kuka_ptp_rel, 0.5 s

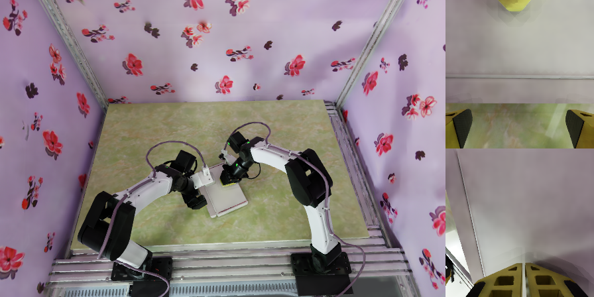R joints 34 123 88 -46 -34 15, 302 18 41, -22 53 -82, 32 -75 -58, 0. L joints -28 87 50 -33 17 37, 256 115 64, 14 -40 -91, -92 -38 2, 79. Camera -150 43 986, 55 -2 -84, -3 -100 1

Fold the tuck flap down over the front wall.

R: PTP_REL {A1 0.00, A2 -0.08, A3 0.11, A4 -0.19, A5 0.00, A6 0.00}
L: PTP_REL {A1 -0.29, A2 2.06, A3 -0.63, A4 2.45, A5 0.06, A6 -0.01}
L: GRIP(80.2)
